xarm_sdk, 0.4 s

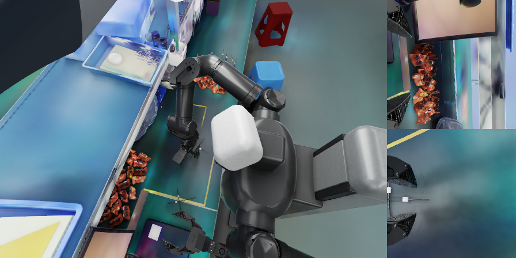R 269 -162 28, -1 -4 -100, 95 -33 1, 43. L 272 238 218, 96 -12 -27, -13 -99 -2, 92. Camera 156 229 1109, 12 -46 -88, -97 -25 0
right.set_servo_cartesian([269.5, -162.5, 28.0, 179.7, 2.4, 71.0])
right.set_gripper_position(397)
left.set_servo_cartesian([272.1, 237.6, 217.7, -175.6, -74.5, -11.4])
left.set_gripper_position(850)

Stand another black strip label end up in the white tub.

right.set_servo_cartesian([267.6, -163.6, 15.5, 180.0, 2.4, 70.9])
right.set_gripper_position(163)
